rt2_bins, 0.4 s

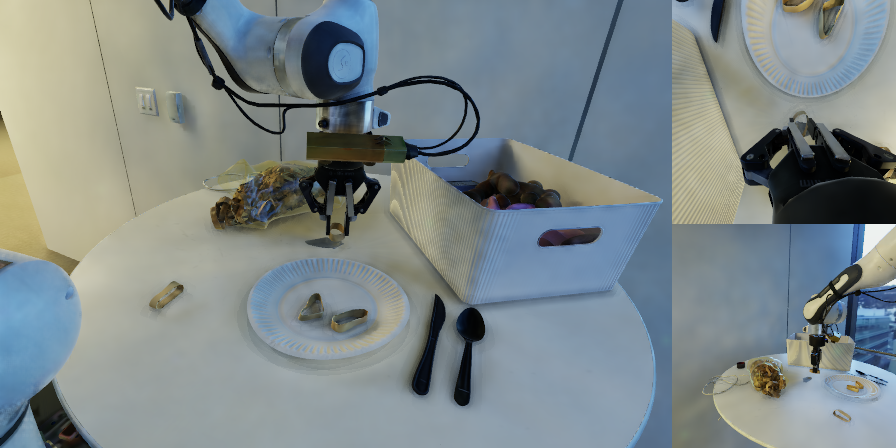R 489 -137 53, -1 0 -100, -45 89 1, 28. Camera -62 -355 346, 83 33 -44, 39 -92 4

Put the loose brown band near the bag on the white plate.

0 89 103 134 127 129 93 255
